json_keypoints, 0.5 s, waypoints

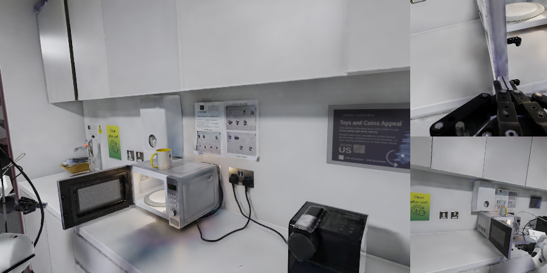R 284 392 153, 93 -10 -34, -17 -97 -17, 0. Camera -82 -803 580, 79 59 -14, 60 -80 -4
{"arm": {"points": [172.4, 404.3, 194.7, 286.1, 401.8, 155.1, 282.7, 382.3, 151.7]}}

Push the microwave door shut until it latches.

{"arm": {"points": [234.2, 439.8, 186.5, 347.1, 430.2, 146.0, 344.3, 410.2, 147.9]}}
